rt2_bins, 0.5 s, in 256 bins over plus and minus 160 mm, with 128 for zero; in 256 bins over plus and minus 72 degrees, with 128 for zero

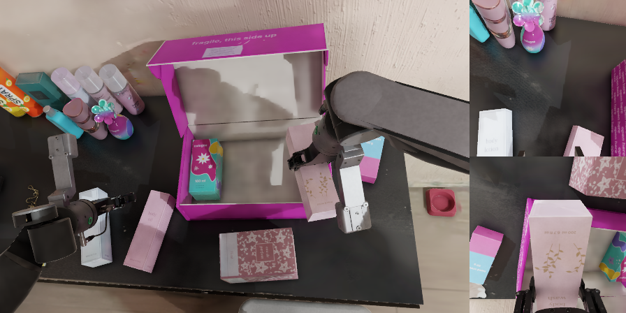R 438 -25 187, 16 20 -97, -25 96 16, 53. L 375 412 126, 46 11 -88, 22 -97 -1, 69. Camera 158 -18 838, 40 20 -89, 7 -98 -19

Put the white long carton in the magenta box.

0 167 143 116 103 123 110 88 88 189 101 125 137 134 3
